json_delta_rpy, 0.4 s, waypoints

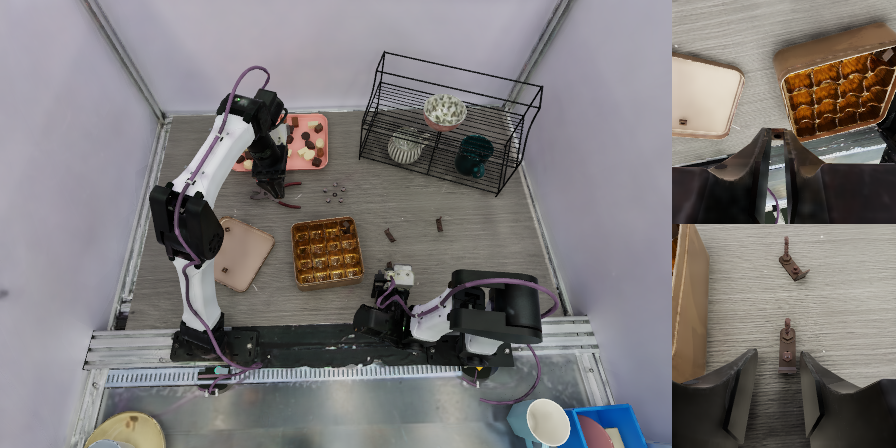R 186 -120 23, 97 -2 -22, -2 -100 -2, 36. L 345 156 170, 3 -17 -98, -4 -98 17, 12. Camera -133 0 939, 45 2 -89, 2 -100 -1

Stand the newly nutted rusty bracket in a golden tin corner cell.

{"right": {"position": {"x": -0.2, "y": -6.2, "z": -7.0}, "rotation": {"roll": -0.4, "pitch": 1.4, "yaw": 0.4}}, "left": {"position": {"x": 0.1, "y": 0.0, "z": 0.1}, "grip": 0.00}}
